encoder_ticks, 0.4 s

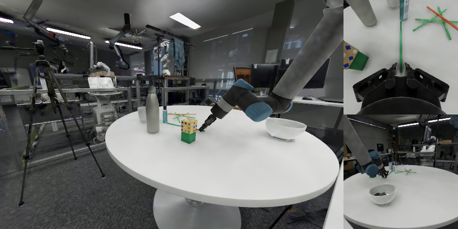R joints -195 -57 125 -186 -68 -35, 617 73 22, 52 25 -81, 44 -90 0, 24. Camera 175 566 270, 81 -52 -26, -54 -84 1
-167,1397,3465,-64,1277,1648,24

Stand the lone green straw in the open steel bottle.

-167,1397,3465,-62,1276,1648,0
